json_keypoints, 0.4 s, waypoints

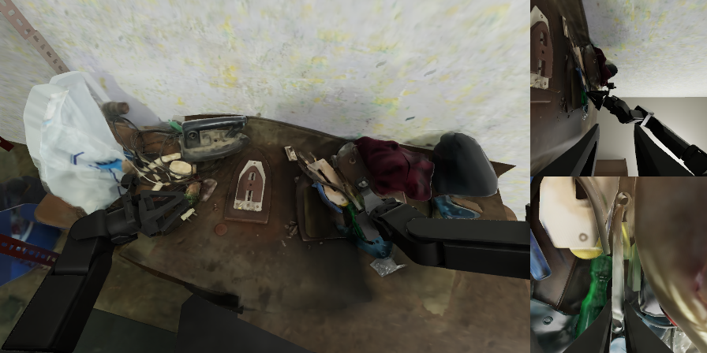R 443 -254 35, 43 -4 -90, 40 -89 23, 11. L 423 196 178, 42 -91 1, -1 0 100, 34. Base. Camera 219 23 633, 50 -1 -87, 0 -100 1
{"right": {"points": [392.3, -248.3, 143.3, 437.3, -240.1, 31.3, 449.6, -267.4, 38.5]}, "left": {"points": [371.9, 304.7, 177.2, 422.3, 196.0, 204.7, 423.0, 195.9, 151.2]}, "base": [0.0, 0.0, 0.000]}

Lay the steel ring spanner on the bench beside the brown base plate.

{"right": {"points": [374.1, -232.9, 190.8, 420.6, -226.3, 79.7, 430.6, -248.2, 85.3]}, "left": {"points": [371.9, 304.8, 177.3, 422.3, 196.0, 205.4, 423.0, 196.0, 150.6]}, "base": [0.0, 0.0, 0.001]}
